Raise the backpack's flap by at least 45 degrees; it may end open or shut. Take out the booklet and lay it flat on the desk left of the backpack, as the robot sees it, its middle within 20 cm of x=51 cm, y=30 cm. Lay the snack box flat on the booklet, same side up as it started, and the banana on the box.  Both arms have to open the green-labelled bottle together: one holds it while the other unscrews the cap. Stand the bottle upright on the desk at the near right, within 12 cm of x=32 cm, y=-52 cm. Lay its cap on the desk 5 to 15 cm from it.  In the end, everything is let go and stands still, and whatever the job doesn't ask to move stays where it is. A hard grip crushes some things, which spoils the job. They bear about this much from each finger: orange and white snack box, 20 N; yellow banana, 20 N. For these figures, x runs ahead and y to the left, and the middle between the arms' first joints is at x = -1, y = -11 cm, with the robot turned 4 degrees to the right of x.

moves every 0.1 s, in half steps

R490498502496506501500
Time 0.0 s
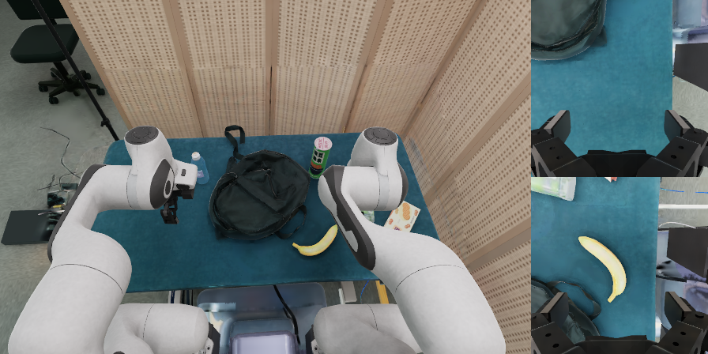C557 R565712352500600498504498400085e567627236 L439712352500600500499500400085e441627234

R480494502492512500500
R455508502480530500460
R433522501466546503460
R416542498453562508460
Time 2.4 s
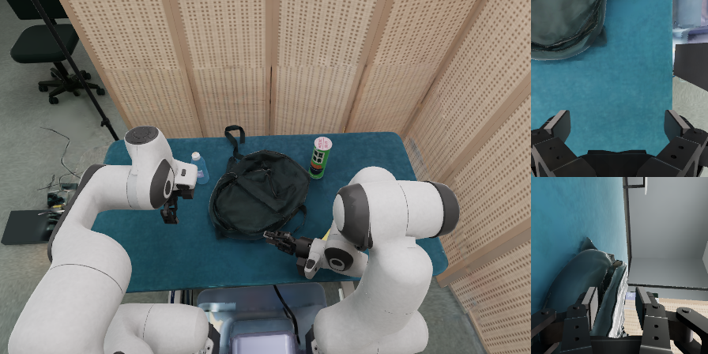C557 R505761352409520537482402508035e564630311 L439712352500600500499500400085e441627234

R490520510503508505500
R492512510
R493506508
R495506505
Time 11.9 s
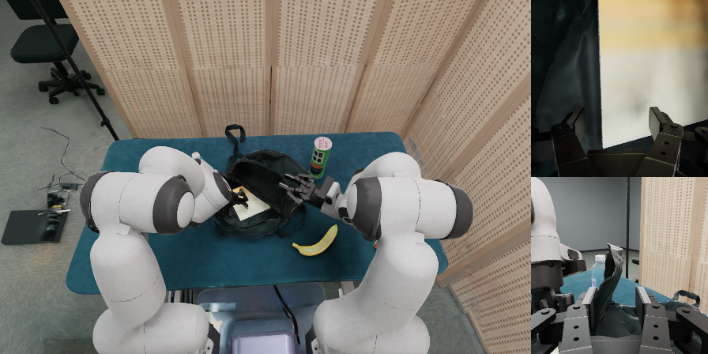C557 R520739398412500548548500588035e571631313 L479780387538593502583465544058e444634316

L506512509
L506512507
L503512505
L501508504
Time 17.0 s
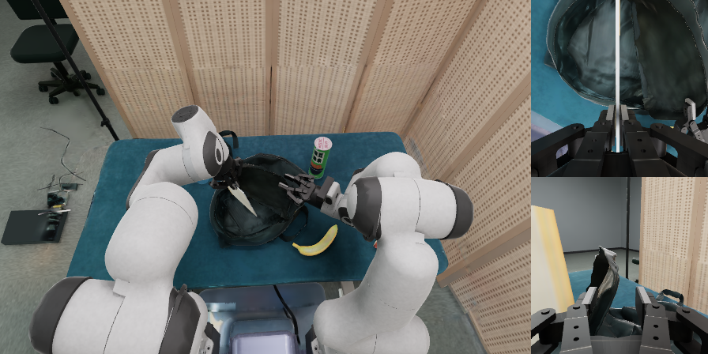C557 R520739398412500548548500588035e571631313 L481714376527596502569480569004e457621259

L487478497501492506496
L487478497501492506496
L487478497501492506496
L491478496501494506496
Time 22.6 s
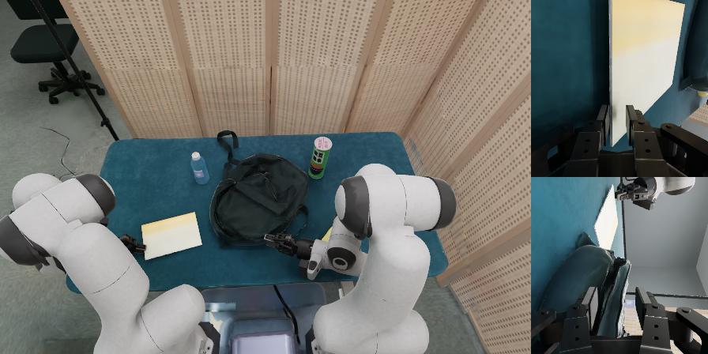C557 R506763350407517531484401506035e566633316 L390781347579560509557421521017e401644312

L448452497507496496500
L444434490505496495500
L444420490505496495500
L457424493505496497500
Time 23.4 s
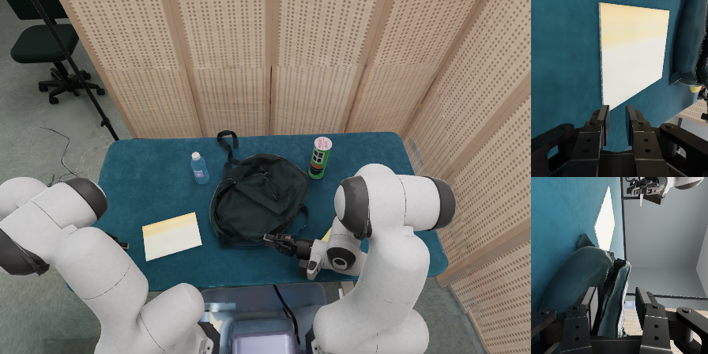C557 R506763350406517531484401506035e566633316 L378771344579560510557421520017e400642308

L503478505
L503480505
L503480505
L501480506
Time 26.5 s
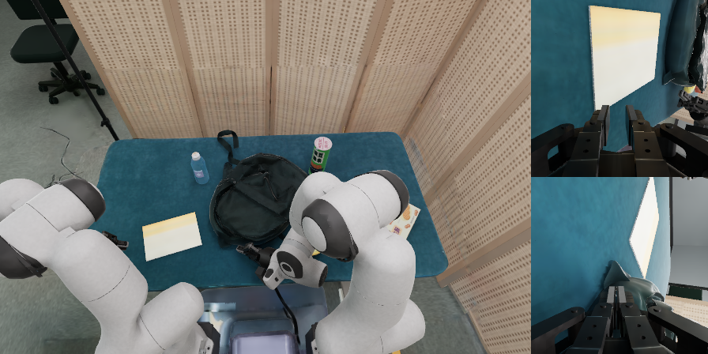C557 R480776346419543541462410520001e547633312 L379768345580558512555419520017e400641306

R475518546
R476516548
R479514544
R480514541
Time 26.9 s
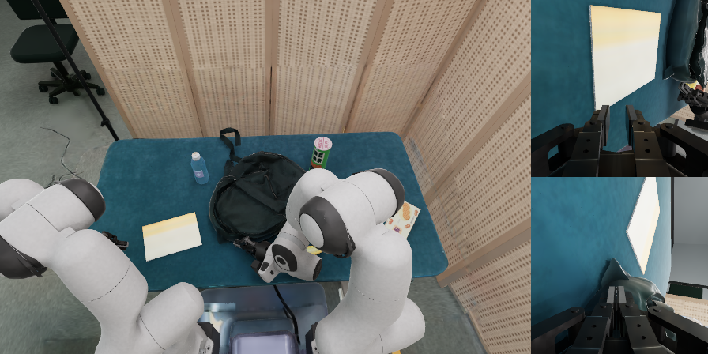C557 R477777353420543542462410519001e546635314 L379768345580558512555419520017e400641306

R486512530
R492512518
R498498500
R503484487
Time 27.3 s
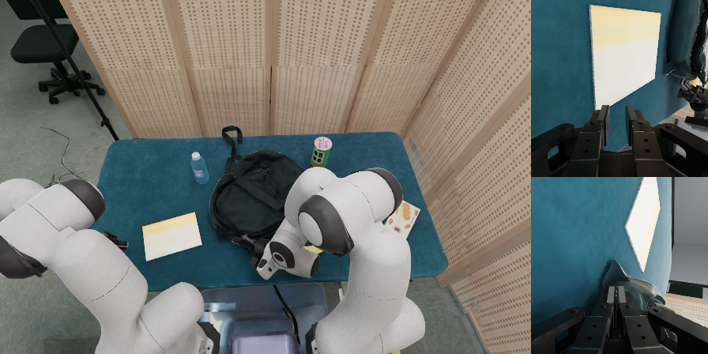C557 R476777355420543542461410519001e546635315 L379768345580558512556419520017e400641306

R518462463497494497499e526462449
R532440442497486495499
R570434427495466489499
R602434422494450483499
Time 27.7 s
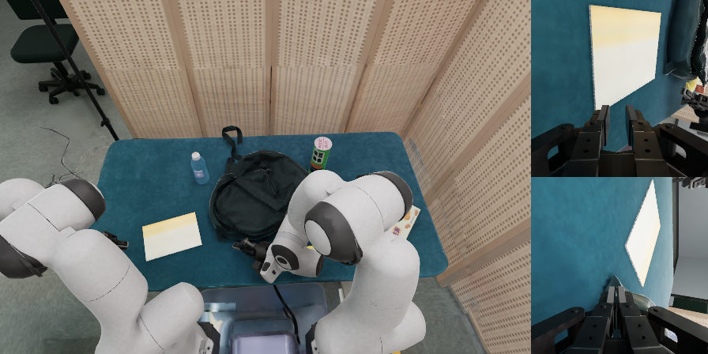C557 R478773347417547531457412518001e549631308 L379768345580558512556419520017e400641306

R630444432497440478499
R643452442499440476499
R646462449500438473499
R645470450502438473499
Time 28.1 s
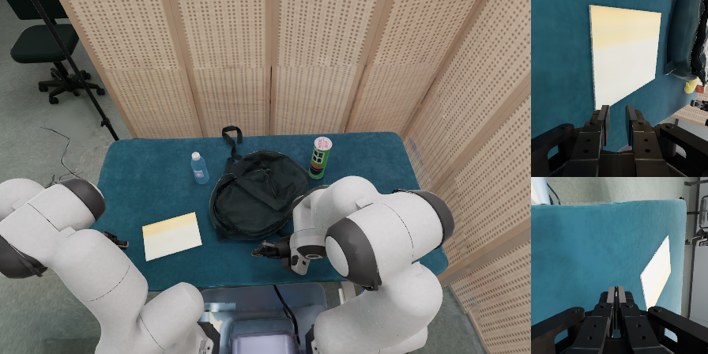C557 R497768339418557502443418502001e557624295 L379768345580558512556419520017e400641306

R648476455504434472499
R651480459504432472499
R660480465507428474540
R666482472508424474540
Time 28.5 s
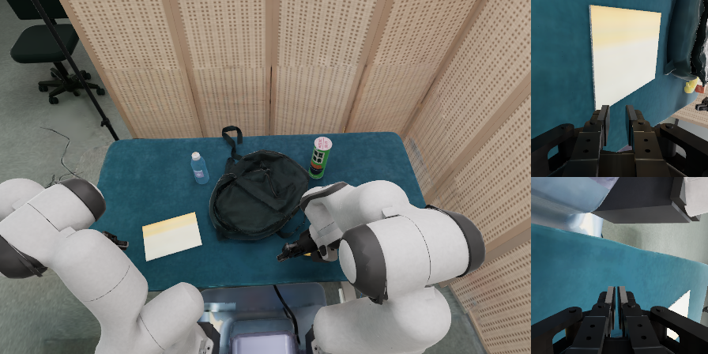C557 R521766334432570476435428475008e562621288 L379768345580558512556419520017e400641306

R675482484513418475540
R679482493515414474540
R681482505517412476540
R683484513520408479540
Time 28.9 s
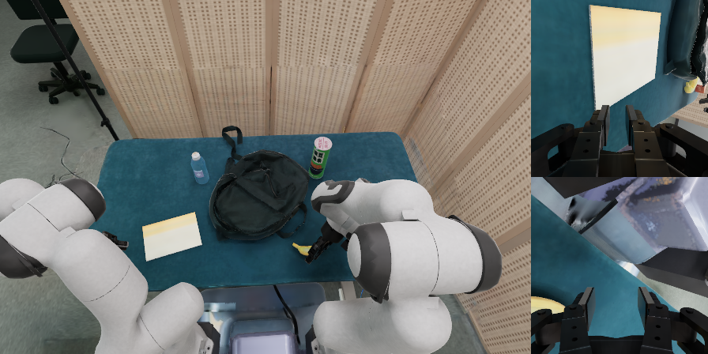C557 R548765335459582459443442442044e566621285 L379768345580558512556419519017e400641306

R683486521523408483540
R684488527524406487537
R682488538525406490528
R684490545527406492519
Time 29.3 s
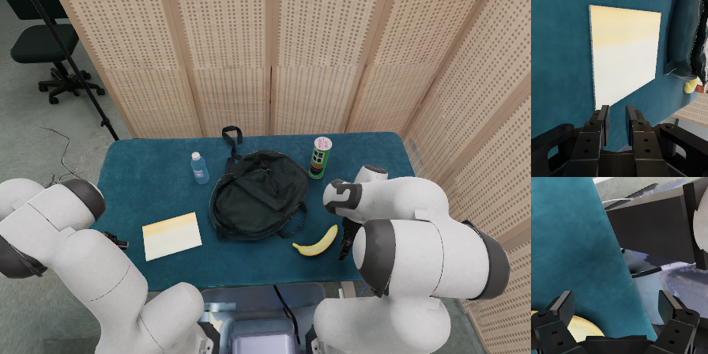C557 R571764340484589457468454417074e568620285 L379768345580558512556419519017e400641306

R680492556530406497510
R677496561531406499500
R673498570529404504500
R672500575530404506500
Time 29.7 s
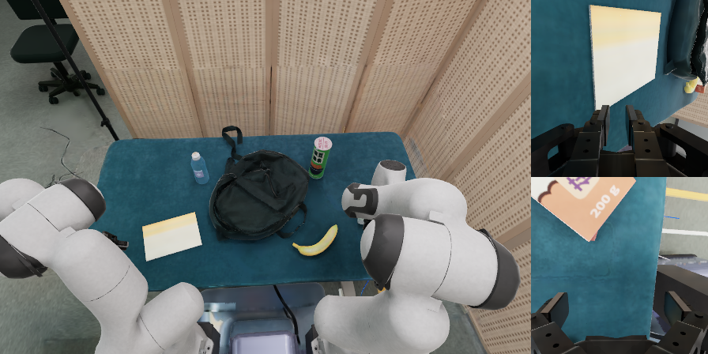C557 R597762350503596472510472405085e571620284 L379768345580558512556419519017e400641306

R664506583526406508500
R659512588525406511500
R645520589519412512500
R630528588515418513500
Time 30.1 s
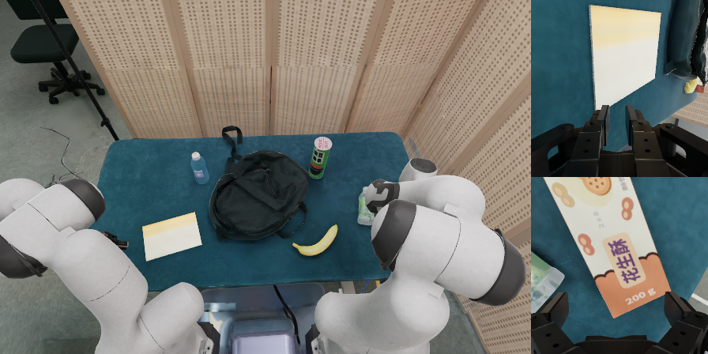C557 R619760364507599491554489416085e576622289 L379768345580558512556419519017e400641306

R601540578511432514500
R581548570509442514500
R554550550506456511500
R536546535504466507500
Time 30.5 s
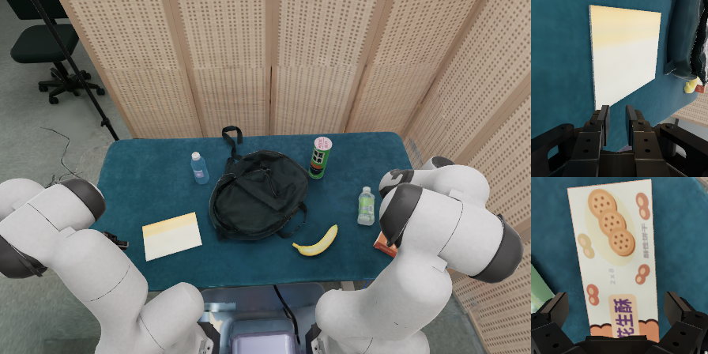C557 R633765375502600499578498437085e583627300 L379768345580558512556419519017e400641306

R521534520501478506500
R510522510501488504500
R507512505500492502500
R507508503
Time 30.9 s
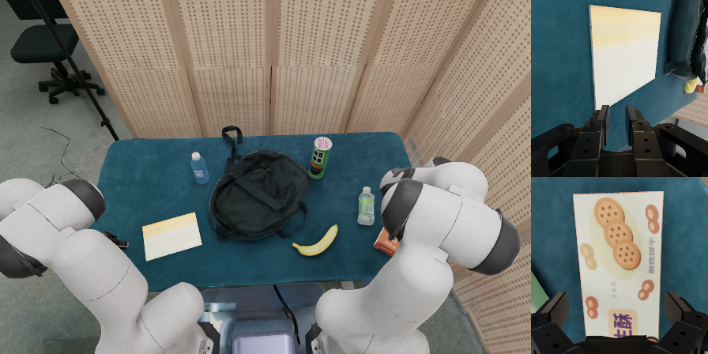C557 R634767377501600499581499441085e585628303 L379768345580558512556419519017e400641306

R508506500
R508508498
R508508498
R506508499
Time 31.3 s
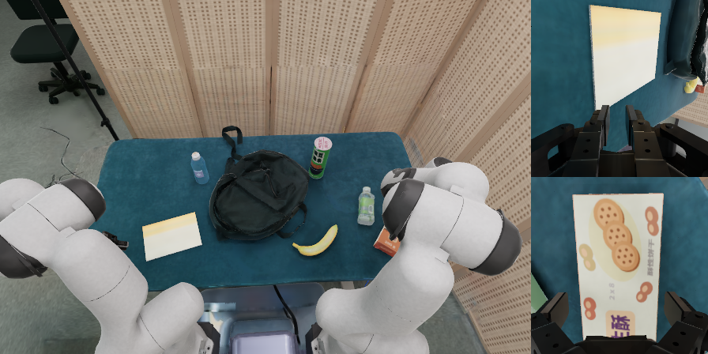C557 R635768376501600500582499443085e585629303 L379768345580558512556419519017e400641306

R502504500
hold
hold
hold
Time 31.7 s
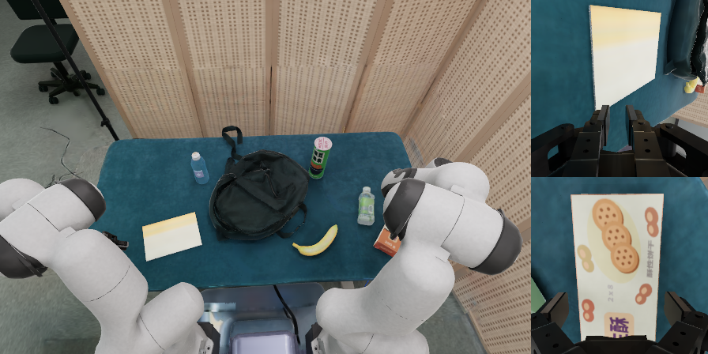C557 R635768376500600499582499443085e586629304 L379768345580558512556419519017e400641306

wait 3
R496514491
R492528483
R489538478
R486544472500498500500
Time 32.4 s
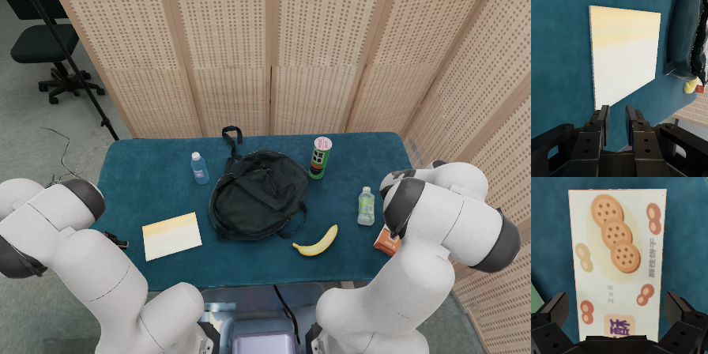C557 R634770376500600500582500443085e586630305 L379768345580558512556419519017e400641306

R489534476
R490520484
R494508489
R496500493
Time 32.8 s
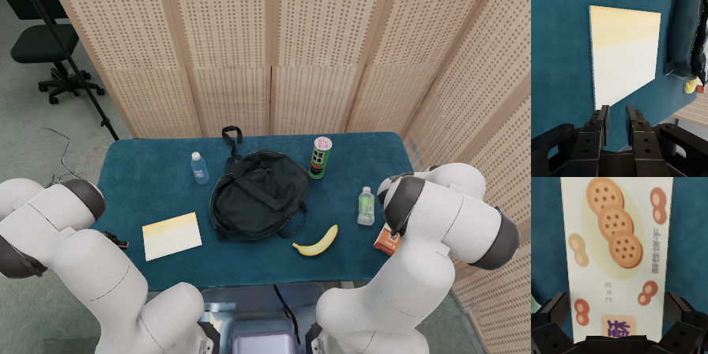C557 R633775374500600500583500444085e587631306 L379768345580558512556419519017e400641306

R496500493
R496500493
R496506493
R496510493
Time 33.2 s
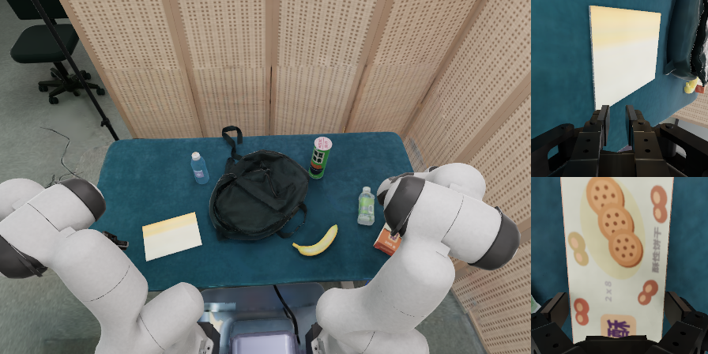C557 R633775373500600500583500444085e587631306 L379768345580558512556419519017e400641306

R497516495
R500520498
R500524500
R500526500
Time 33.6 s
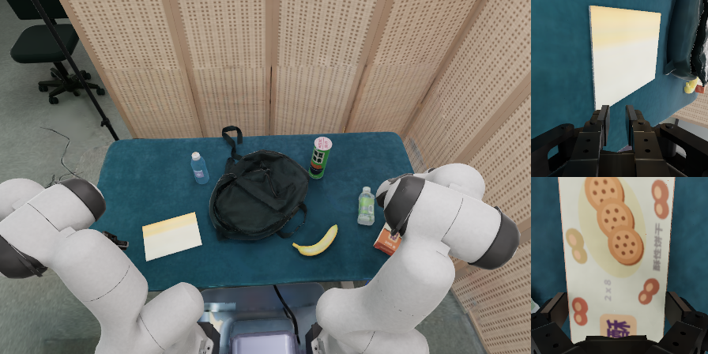C557 R633776373500600500583500444085e587631307 L379768345580558512556419519017e400641306

R500524500
R500522500
R500520500498500500495
R500518500498500502495
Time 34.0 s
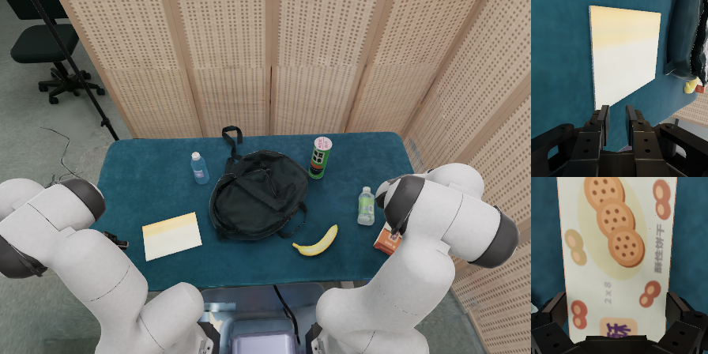C557 R633777373501600501583500444083e587631307 L379768345580558512556419519017e400641306

R500516498
R500516498
R498516498
R498516498
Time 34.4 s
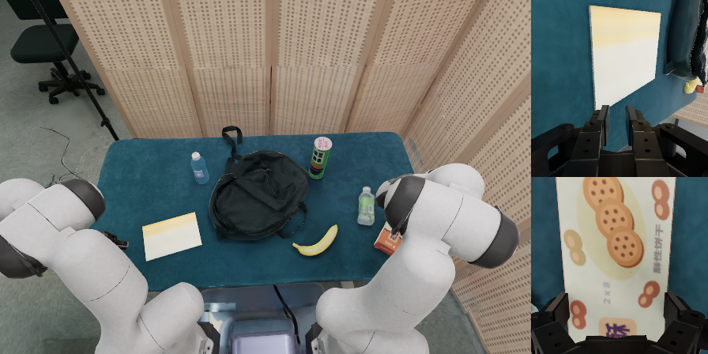C557 R633777373500600501583500444080e587631307 L379768345580558512556419519017e400641306

R498516498
R498516498
R498516498
R498516498
R498502498
R498490498
R498464498
R498438498
R498430498
R500426498
R499442496
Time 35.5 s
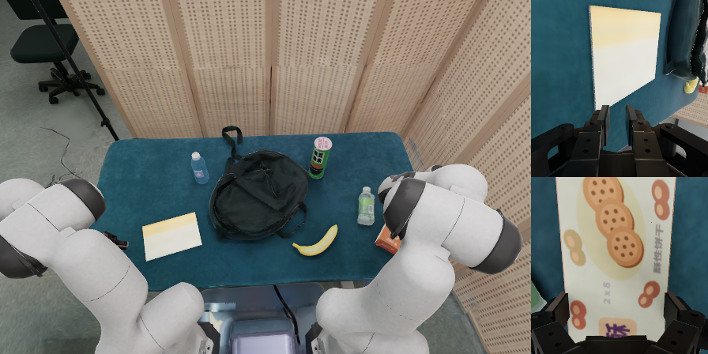C557 R633771374500600502583501444080e586629304 L379768345580558512556419519017e400641306

R499460494
R498474492
R500482490
R500484492
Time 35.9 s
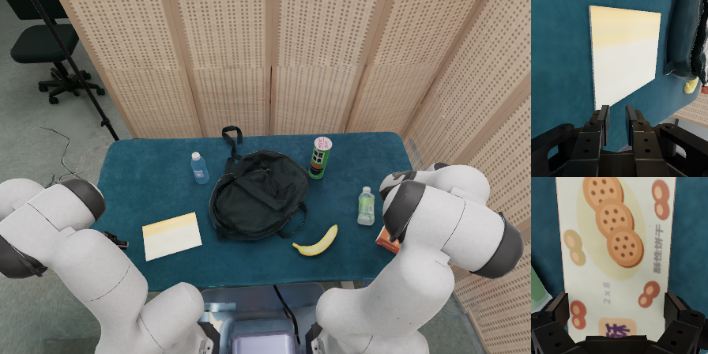C557 R633769373499600501583501444080e585628302 L379768345580558512556419519017e400641306

R503486495
R502490500
R498496502
hold
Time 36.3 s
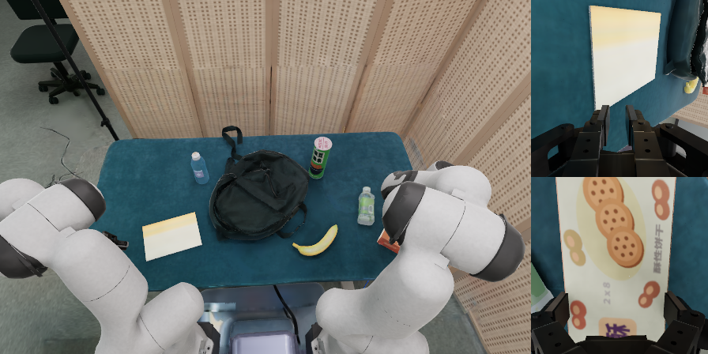C557 R633767373499600500583501444080e584627300 L379768345580558512556419519017e400641306

R498504502
hold
R502504500
R502504500
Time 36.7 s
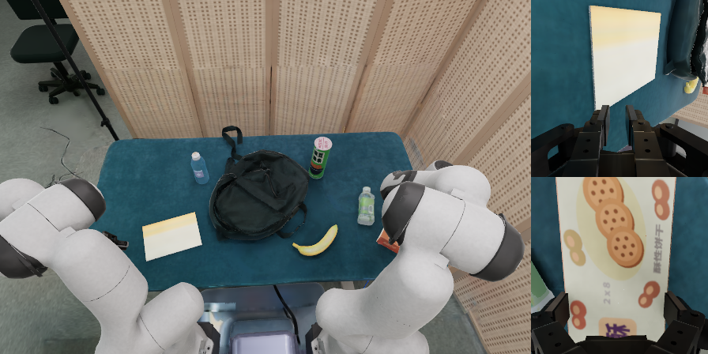C557 R633767373500600500583500444080e584627301 L379768345580558512556419519017e400641306

R502504500
hold
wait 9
R500510502
R502522502
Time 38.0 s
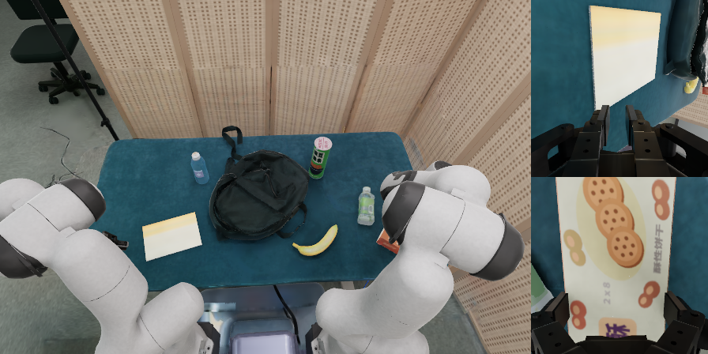C557 R633768373499600499583500444080e584628301 L379768345580558512556419519017e400641306

R502540502
R503554503
R503554505
R501546506
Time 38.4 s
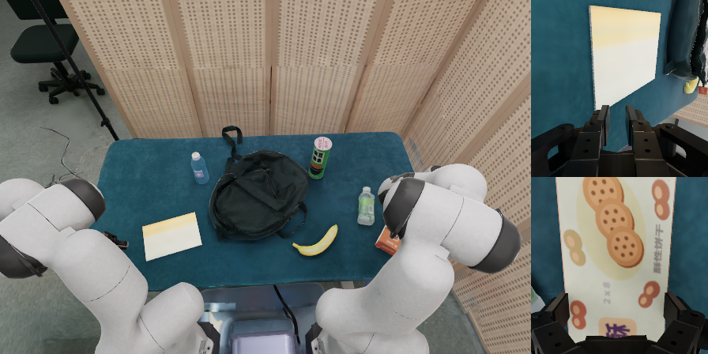C557 R633774372500600498583499444080e586630305 L379768345580558512556419519017e400641306

R502528508502500500505
R502514510504500499505
R501504512
R501502512
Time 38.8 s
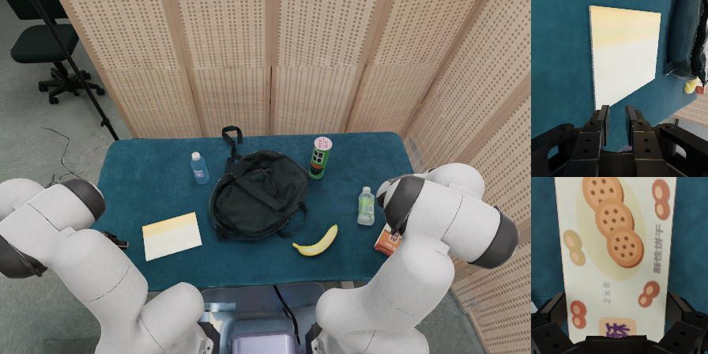C557 R633777372500600498583499444085e587631307 L379768345580558512556419519017e400641306

R500508510
R500514510
R500514510
R498512509
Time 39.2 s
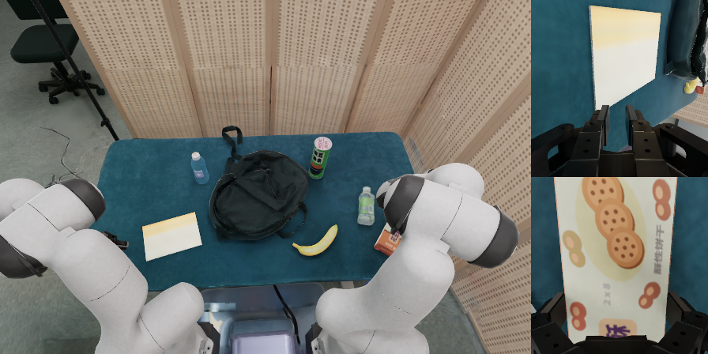C557 R633777372500600499583499444085e587631307 L379768345580558512556419519017e400641306

R498510509502500502495
R498508509502500502495
R498506509
R497506507
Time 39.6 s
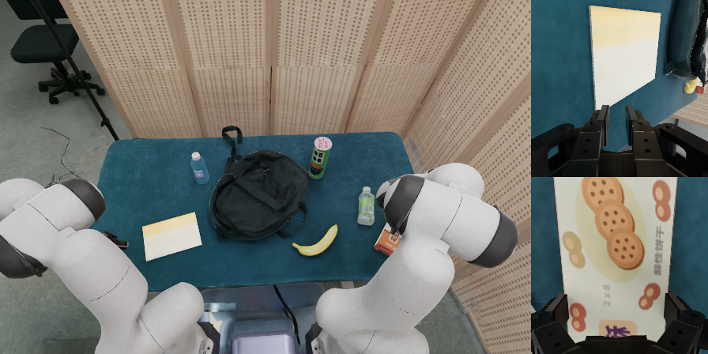C557 R633777372500600499583499444080e587631307 L379768345580558512556419519017e400641306

R497494507
R497482507
R497458507
R497434507
R494430501
R493430497
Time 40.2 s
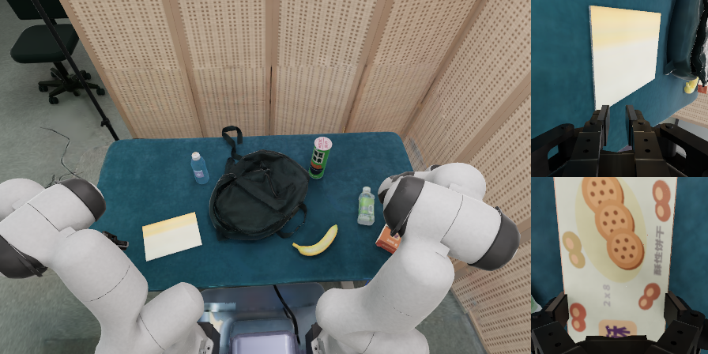C557 R634773374500600500583499444080e586630306 L379768345580558512556419519017e400641306

R492446492
R492464490
R491476488
R491482486
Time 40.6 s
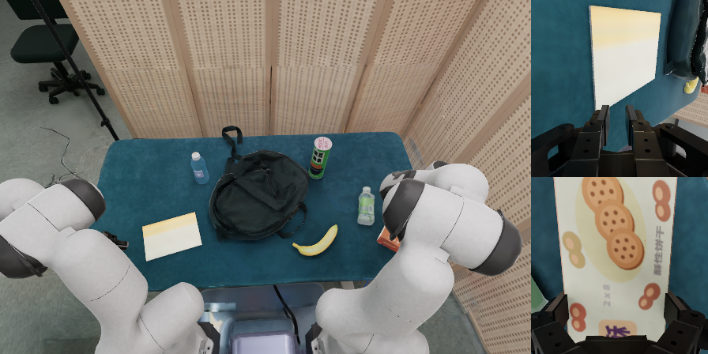C557 R634769375500600500583500444080e585629303 L379768345580558512556419519017e400641306

R491484486
R493484485
R493484487
R494486489
